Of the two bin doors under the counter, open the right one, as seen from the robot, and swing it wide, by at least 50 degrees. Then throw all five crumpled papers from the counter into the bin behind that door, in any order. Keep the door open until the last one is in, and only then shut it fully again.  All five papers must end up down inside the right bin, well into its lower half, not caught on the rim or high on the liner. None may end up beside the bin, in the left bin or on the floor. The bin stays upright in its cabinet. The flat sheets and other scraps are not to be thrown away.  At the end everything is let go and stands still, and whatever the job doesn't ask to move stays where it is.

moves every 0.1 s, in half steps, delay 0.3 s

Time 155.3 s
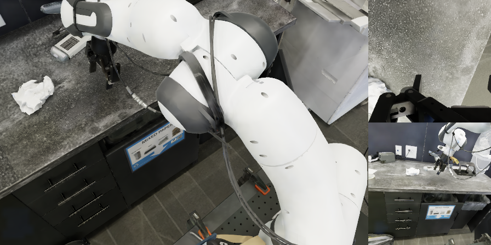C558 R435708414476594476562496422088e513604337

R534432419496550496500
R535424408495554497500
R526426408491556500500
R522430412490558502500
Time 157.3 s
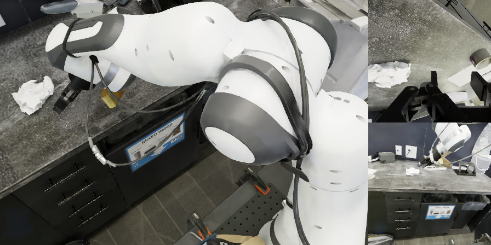C558 R411692382435575490476467409050e524586317

R405534586516528517500
R417532575516522513500
R418538577520522510500
R418538586522522509500
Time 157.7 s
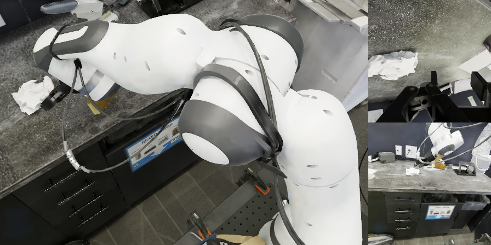C558 R401696388429570499469468411050e516592319

R411538596525524508500
R426534584521520506500
R426538588524520505500
R428538589528518503500
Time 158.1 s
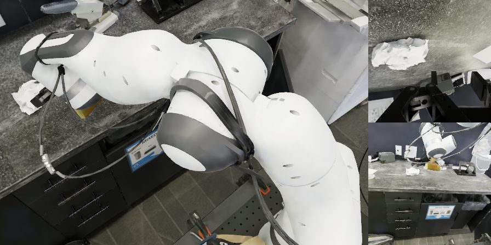C558 R392699395427567511462473411050e508599320

R429536592530518504500
R435532579526516502500
R443530572524514501500
R451526567522512500500
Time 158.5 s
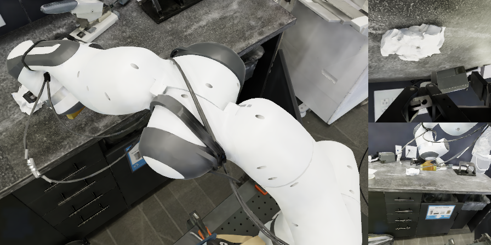C558 R384703403428565523455482412050e501609322

R458522562520512501500
R463518555518510500500
R468516549516510499500
R471514544513508500500
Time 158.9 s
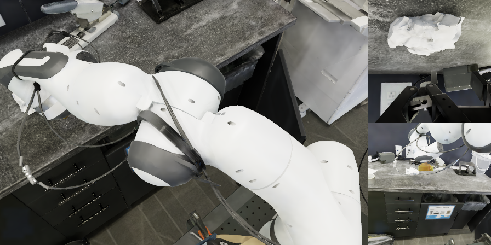C558 R379706410429563532452490413050e496619323

R473514540513508500500
R474512538513508500500
R475512537513508500500
R478512529512508499500
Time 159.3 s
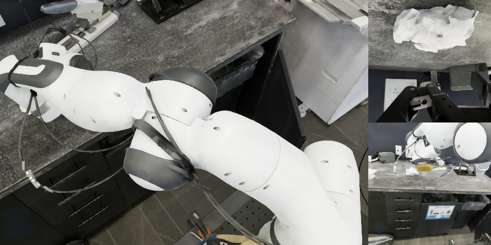C558 R376707414430562536450494414050e493625323

R483512525509506500500
R486510520507506499500
R488508519506504501500
R491506518506504501500
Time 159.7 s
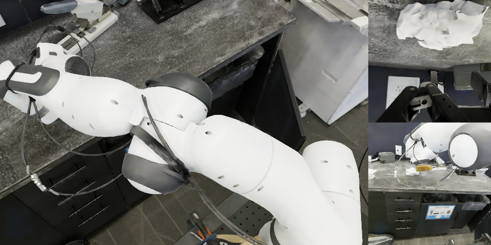C558 R374708416431561539449497414050e492628324

R491506518506504501500
R493506514
R493506510
R496502504
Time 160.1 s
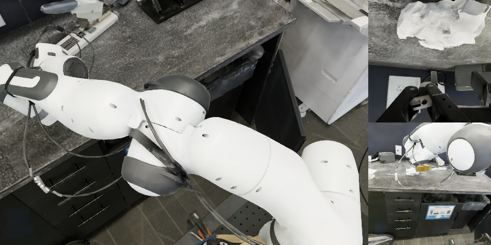C558 R374708417431560541448498415050e491630323

R496498503
R499496502
R502496501
R503498499
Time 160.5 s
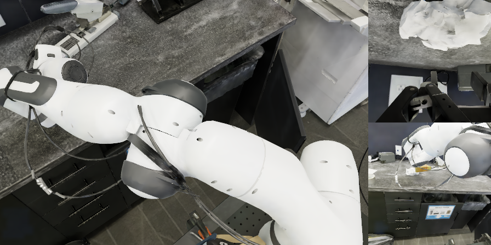C558 R373710418432559542447499415050e490633323

R504500497
R504500497
R504500497
R504500497
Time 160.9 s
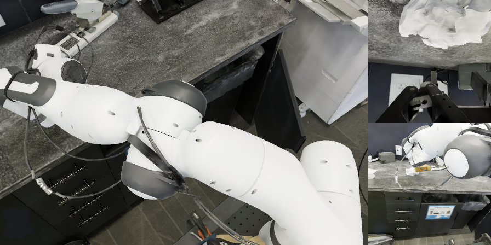C558 R373709419432559543447499415050e490633323

R504500497
R504500497
R504500497
R504500497
R504500497
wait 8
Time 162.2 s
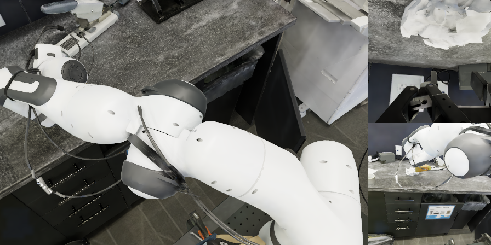C558 R373709419432559543446499416050e490633323

hold
hold
hold
R486512511
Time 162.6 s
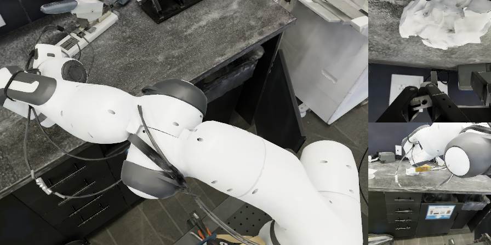C558 R373709418432560542447499416050e490633323

R470524519
R451544531
R435562544
R437560540
R439564532
R440562521
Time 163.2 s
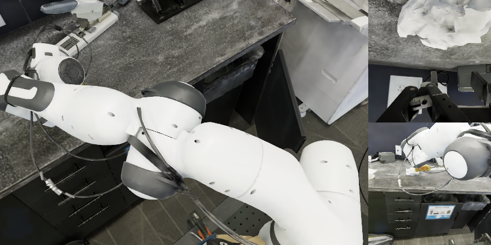C558 R370711421432561542447499415050e490638324

R446560513502496505500
R453562508502496505500
R462548501502494505500
R468534493502494505500
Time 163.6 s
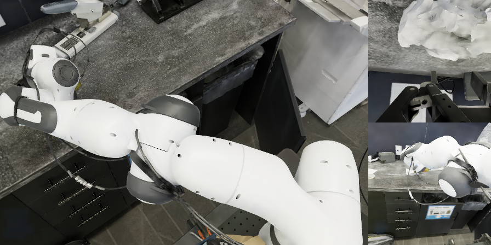C558 R365719426434561543445500417050e489653328

R485520477500494504500
R502510465500494504500
R525504454496494498500
R548502446493496492500
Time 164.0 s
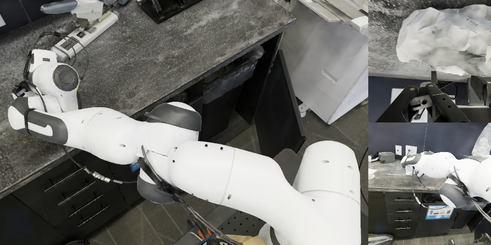C558 R364725428434561544445500417050e490662331

R568502436487498482500
R583502428483500476500
R579502432483500476500e501358453
R587506430481498475500e508364453
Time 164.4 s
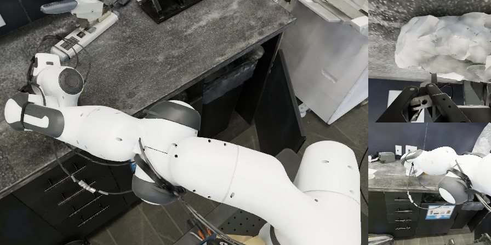C558 R368725424433562541447499415050e489654328

R596508430480498472500
R588508441481498475500
R592506441481500475500
R597506441480502472500
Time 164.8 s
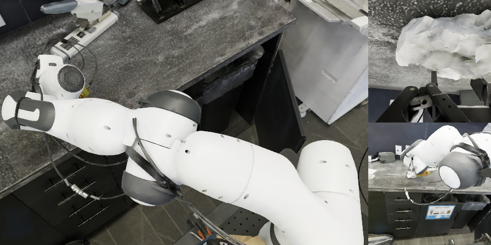C558 R377725416440571537447500415050e489638322

R580506453484502478500
R575506457489502486500e521436472
R569506461493502492500
R554504473496502496500
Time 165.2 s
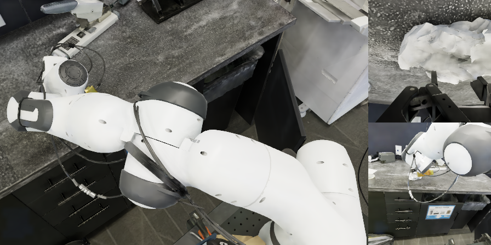C558 R387725409448580531448500415050e491626317

R535502484
R519480494
R505460503
R495438509
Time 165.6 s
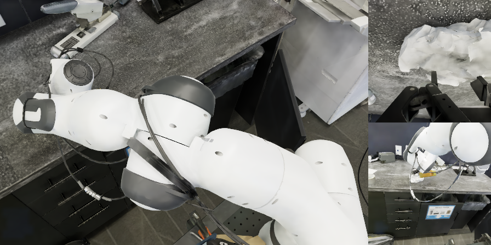C558 R394725404451582529447498415050e493620314

R492424512
R500434509501496498538
R508452506497492496538
R517466506497488496536
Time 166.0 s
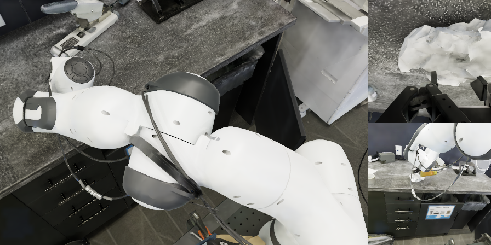C558 R395720404451582530448500415050e495616313

R521474506498484495526
R526472506499476493517
R529466508499470493507
R537458512500460491500
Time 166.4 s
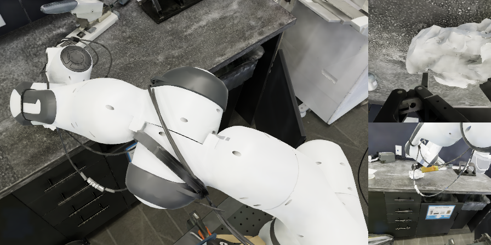C558 R395714404451583527451500413076e497612313

R543450513500454491500
R545450514498450490500e552450544
R546452512498448490500e550454543
R540460509500446491500
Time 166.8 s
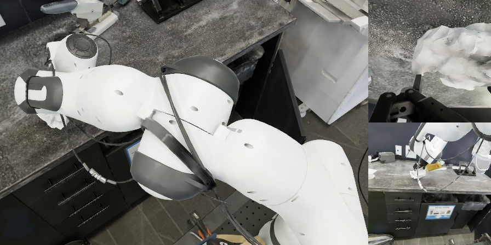C558 R400711404451585519468502405088e501607316

R536466509500446491500
R531480509500446491500
R526492511500446491500
R520502514500446491500
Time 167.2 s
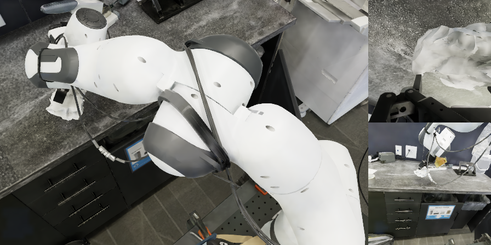C558 R408705406454588506494503400088e507601321

R515510519500446491500
R512520522502446492500
R509530527502448492500
R506538528502452492500
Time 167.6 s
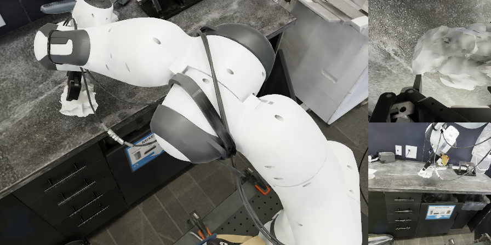C558 R414705404459591493521502402088e510600325

R503540530502458492500
R496538530504464493500
R491528527503474495500
R489524526502478496500
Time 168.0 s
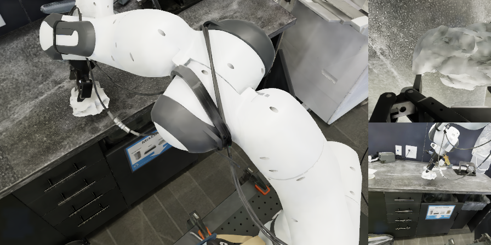C558 R418709405466593483544500410088e510603329

R490520524502480496500
R492520525502480496500
R494522526502480496500
R494522526501482498500
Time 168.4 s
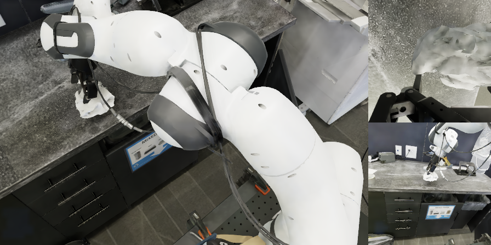C558 R419712405471594480555499417088e508606332

R492516525501488498500
R490512524502492501500
R488506523
R487504521
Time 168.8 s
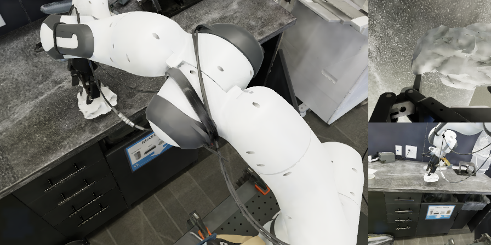C558 R420715406474594478562498421088e507608333

R487504521
R487504521
R488504519
R487500516
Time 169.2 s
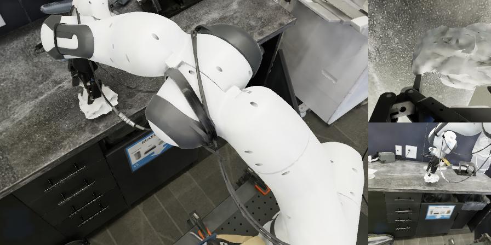C558 R420715406475594478563499422088e507609334

R488498510
R492496503
R494496499
R497496496
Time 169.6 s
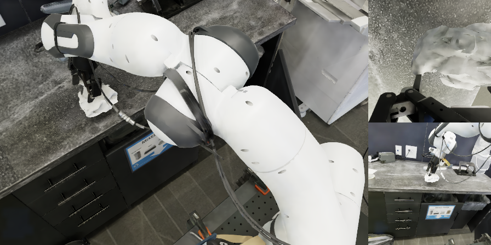C558 R420716409475594478564499423088e506611335

R500498496
hold
hold
hold
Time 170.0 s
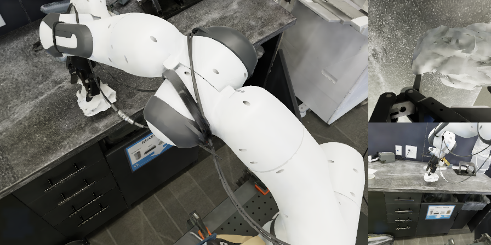C558 R419716409475594478564499423088e506612336

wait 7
R501496498
R501496498
R501496498
R501494498500506500500
R501494498500512500500
R501494498501518498500
R502496501503520499500
R503498504503522499500
R503498504504522500500
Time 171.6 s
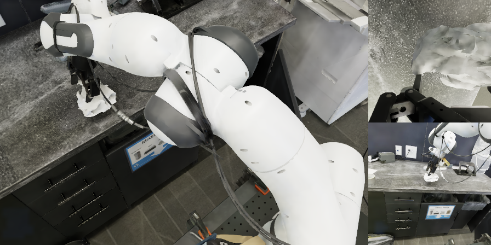C558 R419715408474594477561498421088e506611335

R504498504504522500500
R504498506505522498500
R507496504505534498500
R507494504505544498500
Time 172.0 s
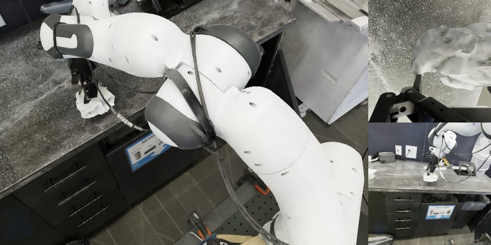C558 R419714407472594480552498415088e507608333

R510494498503550499500
R512492495503554499500
R514494494503556499500
R516494495504556500500
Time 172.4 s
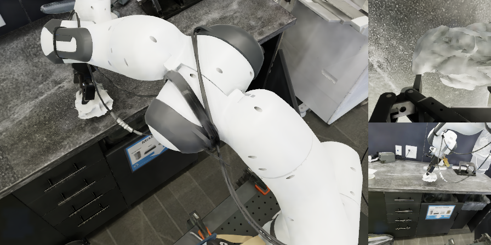C558 R419714406469594486536498407088e507605330

R517498493504556500500
R518500491505556498500
R524506488504556497500
R526510484503556499500e508478462
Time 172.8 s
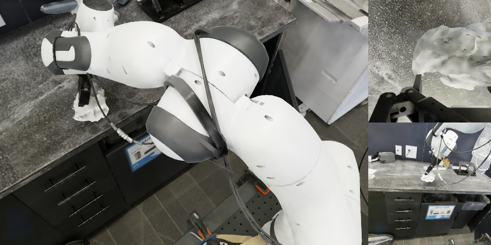C558 R420713404466594495509497400088e508602324

R535512475504556500500e512474459
R542510470504556500500
R551504461504556500500
R555498454504554500500
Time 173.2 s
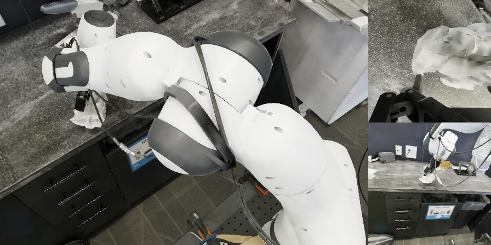C558 R422715401467594503484497401088e508599318

R556492452504550500500
R551488456504544500500
R545486464504536500500
R533486479504526500500
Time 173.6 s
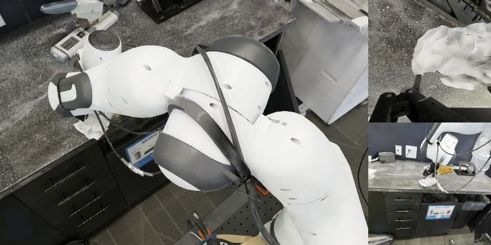C558 R430718394470595513454498411088e511594310

R526486488505518498500
R521484495505514498500
R517484497507512499500
R513484497507512499500
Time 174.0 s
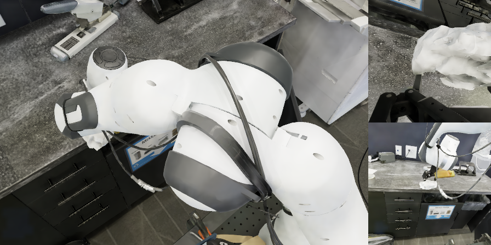C558 R435717387472595517439496421088e513591304

R511484496507510499500
R510484498508510497500
R507484499508508497500
R503484504507506499500
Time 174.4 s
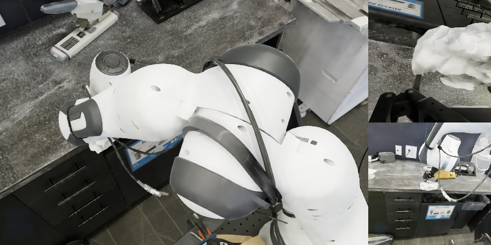C558 R438717385474595519434496425088e515590302

R498486508507502499500
R496486512507500499500
R495484515507498499500
R494484517507498499500
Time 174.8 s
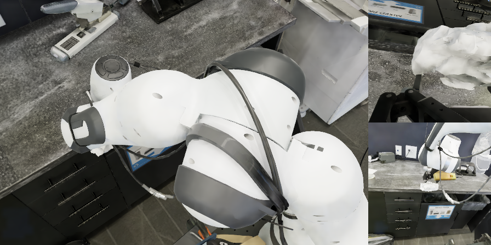C558 R440717382475595520430497428088e516589299

R492484516507498499500
R492486512507498499500
R492492507
R494496504
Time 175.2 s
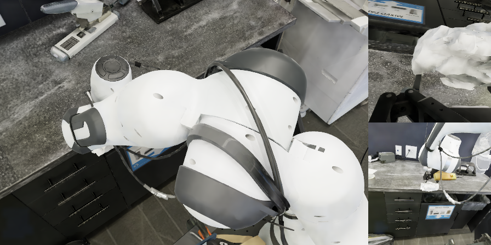C558 R440716383476595521430497429088e516589299

R496500503
R498502504
R500502504
R500502504
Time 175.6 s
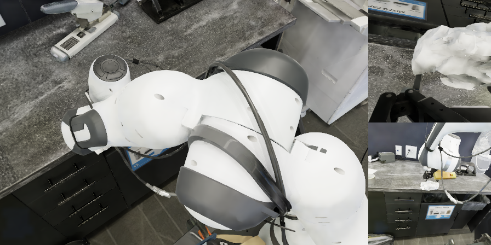C558 R439715384475594523431499428088e516589299

R500502504
R498502504
hold
hold
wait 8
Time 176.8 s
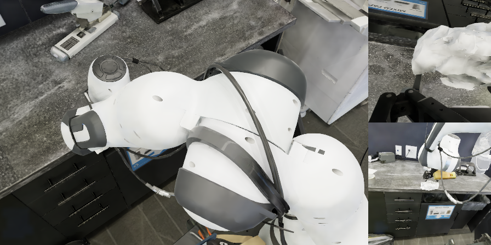C558 R439715384476594523431500428088e516589299

R494492504496496498500
R489482508494492495500
R471470517489484486500
R457462523484478478500
R450476524481480475500
R453494523483486476500
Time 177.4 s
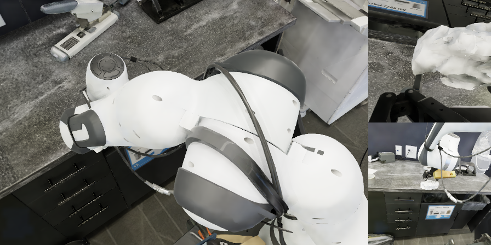C558 R438713385477595521433500426088e515590299

R459512520485490477500
R464524513488494478500
R469528509488496480500
R474526507488496483500
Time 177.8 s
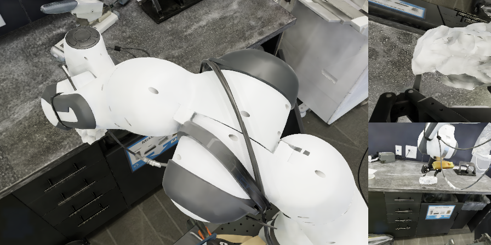C558 R432709388486598511440500420088e511593302

R479522507488498485500
R481516506487498487500
R481514506487498487500
R482510504488498489500
